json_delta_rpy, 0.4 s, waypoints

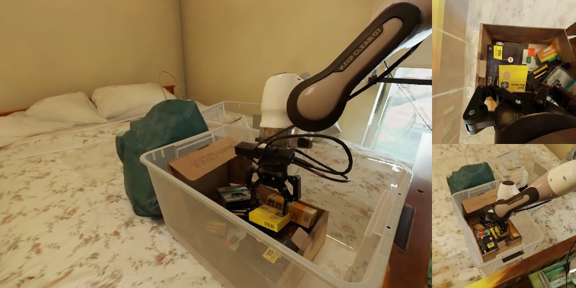R 403 393 46, -19 27 -94, 97 18 -15, 88. Camera 168 783 441, 68 -60 -42, -66 -75 -1

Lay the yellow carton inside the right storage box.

{"arm": {"position": {"x": -2.6, "y": -0.4, "z": -21.0}}}
